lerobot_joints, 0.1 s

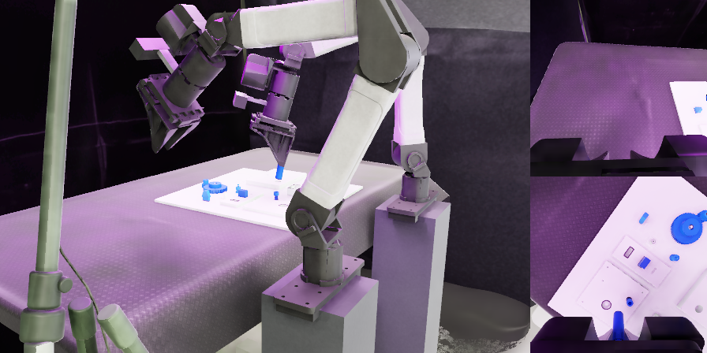R joints 37 95 76 -56 0 1, 254 -61 115, 22 16 -96, 59 -81 0, 13. L joints 5 65 60 -36 4 3, 311 266 199, 75 -1 -67, 0 -100 1, 28. Camera -328 951 382, 51 -82 -25, -85 -53 0
{"right_j1.pos": 36.9, "right_j2.pos": 94.8, "right_j3.pos": 76.2, "right_j4.pos": -55.7, "right_j5.pos": 0.1, "right_j6.pos": 0.6, "right_grip.pos": 18, "left_j1.pos": 4.6, "left_j2.pos": 65.4, "left_j3.pos": 59.6, "left_j4.pos": -36.1, "left_j5.pos": 3.9, "left_j6.pos": 2.7, "left_grip.pos": 38}

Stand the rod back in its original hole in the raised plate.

{"right_j1.pos": 29.9, "right_j2.pos": 91.3, "right_j3.pos": 71.9, "right_j4.pos": -52.8, "right_j5.pos": 0.8, "right_j6.pos": 0.3, "right_grip.pos": 0, "left_j1.pos": 4.6, "left_j2.pos": 65.4, "left_j3.pos": 59.6, "left_j4.pos": -36.1, "left_j5.pos": 3.9, "left_j6.pos": 2.7, "left_grip.pos": 37}
